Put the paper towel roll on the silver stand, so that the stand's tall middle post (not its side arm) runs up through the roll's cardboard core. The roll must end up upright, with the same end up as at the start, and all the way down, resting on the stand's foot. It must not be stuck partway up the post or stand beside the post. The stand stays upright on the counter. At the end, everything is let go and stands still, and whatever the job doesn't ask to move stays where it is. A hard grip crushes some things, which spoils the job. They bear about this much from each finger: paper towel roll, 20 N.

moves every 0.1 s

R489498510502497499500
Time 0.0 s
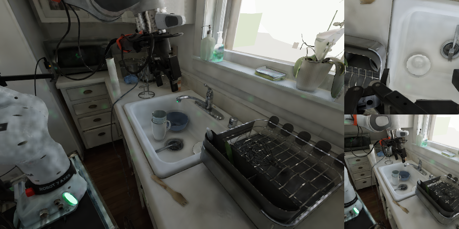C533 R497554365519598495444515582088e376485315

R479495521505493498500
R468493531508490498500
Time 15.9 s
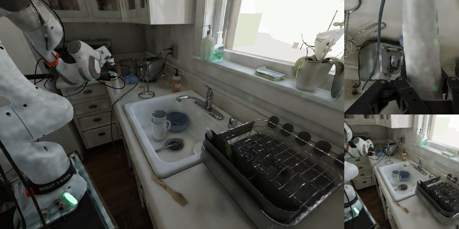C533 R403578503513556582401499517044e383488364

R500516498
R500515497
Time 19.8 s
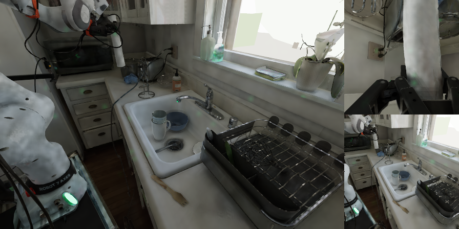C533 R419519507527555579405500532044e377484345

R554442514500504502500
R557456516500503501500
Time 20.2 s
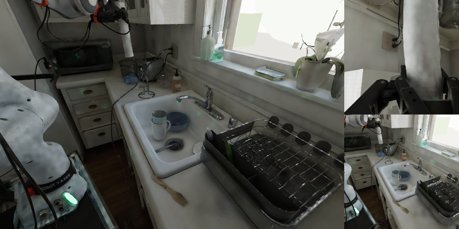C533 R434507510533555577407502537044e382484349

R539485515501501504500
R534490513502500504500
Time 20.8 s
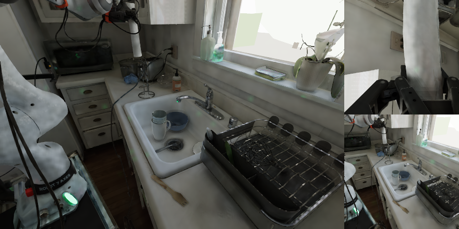C533 R445508514534556576408502540044e395483353

R521487504503499503500
R517485504503499502500
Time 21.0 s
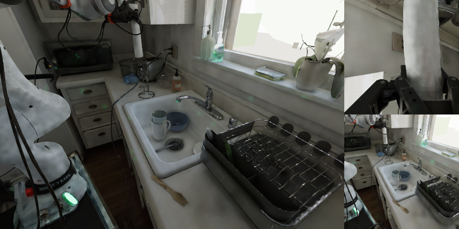C533 R449509515533557576408500540044e397484354

R514485504503498501500
R515484504503499500500
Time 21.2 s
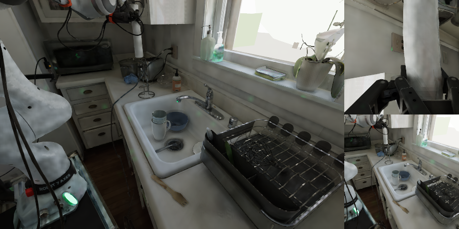C533 R450509515532557576408499540044e397484355

R516484504503499499500
R514483503503499499500
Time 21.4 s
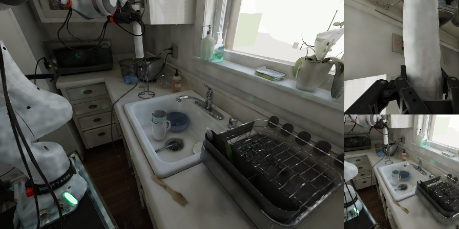C533 R451510515532557576408499540044e397484356

R512481503503499498500
R509480502503499498500
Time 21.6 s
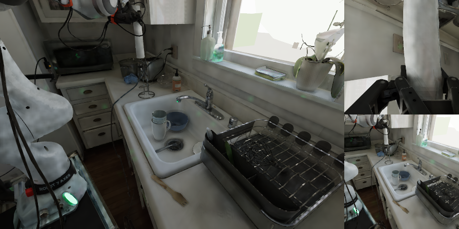C533 R452510516532557575408499540044e396484357

R508479502504499499500
R508479502504499499500
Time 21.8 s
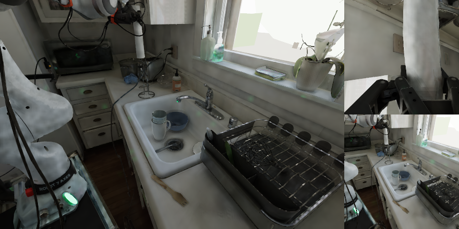C533 R452510516533557575408499540044e396484357

R508479502504499499500
R507482501503499499500
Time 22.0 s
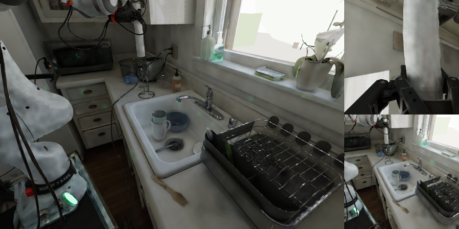C533 R453507516532556576408499540044e396484357

R505488501
R502494501
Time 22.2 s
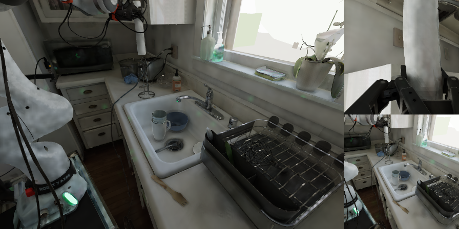C533 R454505516532555577408499539044e396484357

hold
hold
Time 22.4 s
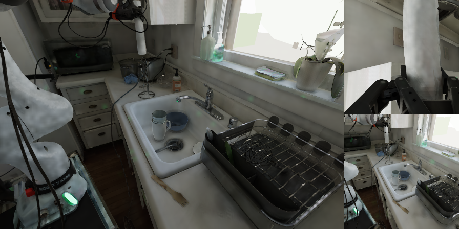C533 R454505516532555577408499539044e396484357

hold
hold
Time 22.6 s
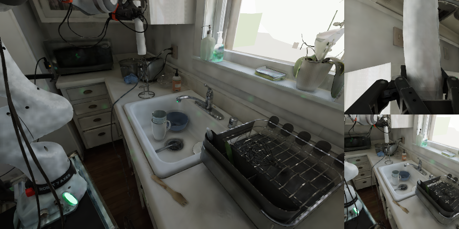C533 R453505516532555577408499539044e396485357

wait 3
R500505500
R500509502499500500500
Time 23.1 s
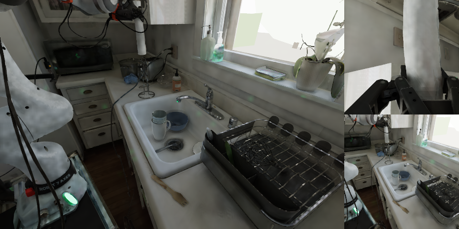C533 R454505516532555577408499539044e396485357

R500513502
R500515501
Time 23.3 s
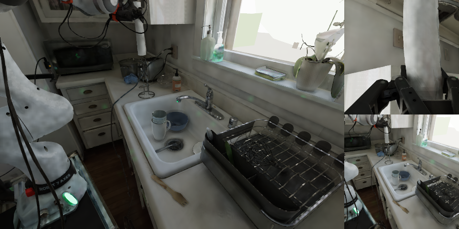C533 R454506517532555577408499539044e395485358

R500515500
R500514500
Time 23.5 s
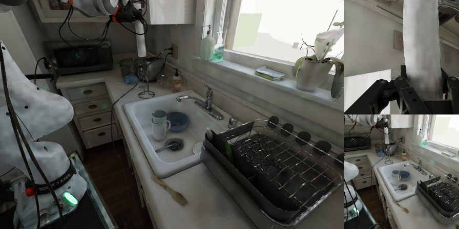C533 R454508517533556576408500540044e395485359

R500513500
R500513500
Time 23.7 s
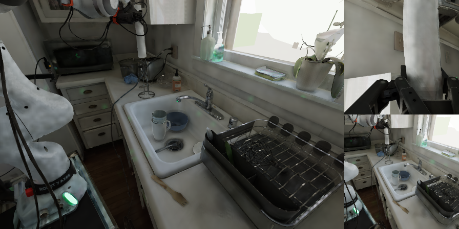C533 R454510517533556576408500540044e394485359

R500513500
R500513500
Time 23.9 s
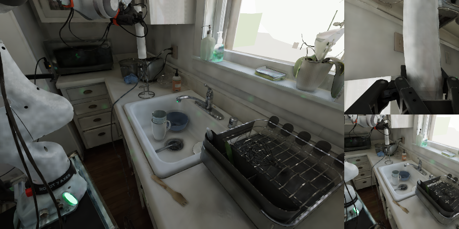C533 R454511517533556576408500540044e394485359

R500511500
R499511500
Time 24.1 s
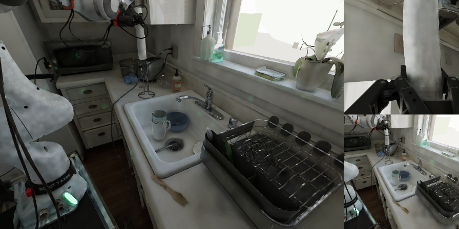C533 R454513517533556576408500540044e394485359

R499511500
R498511500
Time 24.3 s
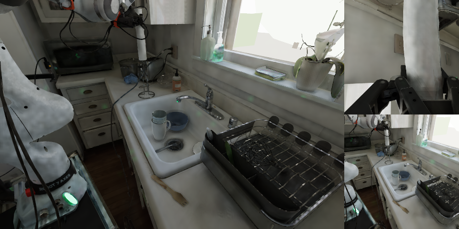C533 R454514517533556576408500540044e394485359

R499508500
R499506500
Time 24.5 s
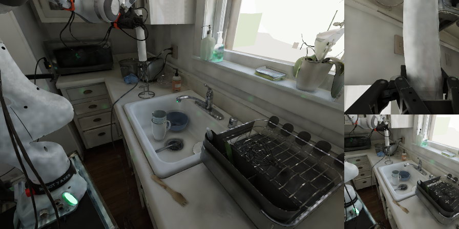C533 R454515517533556576408500540044e394485360

R499503500
R498502500
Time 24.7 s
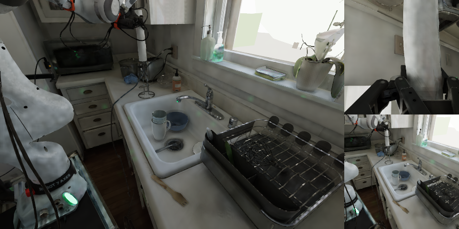C533 R454515517533556576408500540044e394485360

R498502500
R498502500
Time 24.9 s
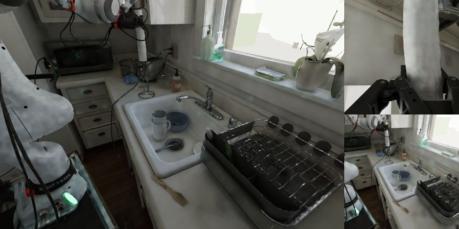C533 R454515517533556576408500540044e394485360

R498502499
R498502499
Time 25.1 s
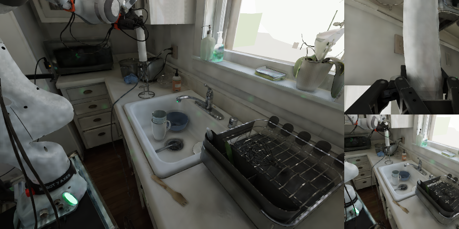C533 R454516517533556576408500540044e394485360

R498501499
R497500499
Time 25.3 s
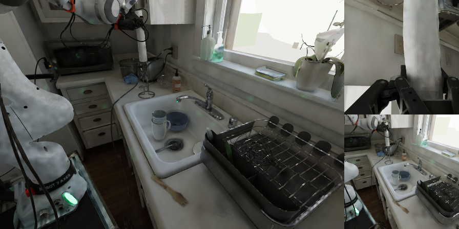C533 R454516517533555576408500540044e394485360

R497500499
R497499499
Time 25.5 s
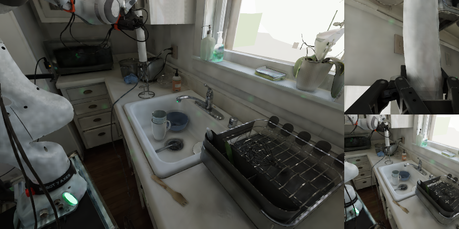C533 R454516517533555576408500540044e394485360

R498499499
hold
